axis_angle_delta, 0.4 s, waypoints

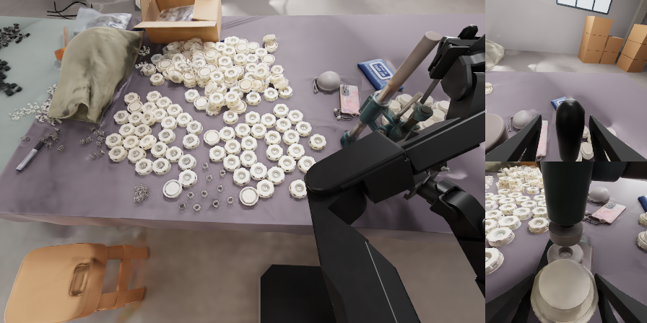R 481 -87 97, 79 51 -34, 55 -84 1, 63. L 637 -79 404, 96 -25 -12, -23 -96 14, 51. Camera 191 357 699, 44 5 -90, 5 -100 -3

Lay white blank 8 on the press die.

right position: 1.5 0.9 -0.3; rotation: 0.55 -0.13 -0.83 0.2; gripper: 2.2
left position: -0.2 -0.4 0.0; rotation: -0.24 -0.91 0.33 0.3; gripper: 5.2
